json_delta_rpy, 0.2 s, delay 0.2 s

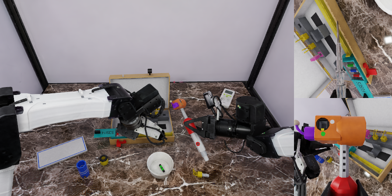R 285 -140 164, 40 88 -25, 67 -47 -57, 30. L 307 50 130, 53 -1 -84, -77 41 -49, 13. Camera -169 -1 663, 76 0 -65, 0 -100 -1

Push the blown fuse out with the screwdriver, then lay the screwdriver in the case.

{"right": {"position": {"x": -9.9, "y": -12.7, "z": 3.0}, "rotation": {"roll": -1.9, "pitch": -6.4, "yaw": 4.8}, "grip": 0.18}, "left": {"position": {"x": 10.3, "y": -7.4, "z": -11.8}, "rotation": {"roll": -4.0, "pitch": 5.9, "yaw": 3.1}, "grip": 0.00}}
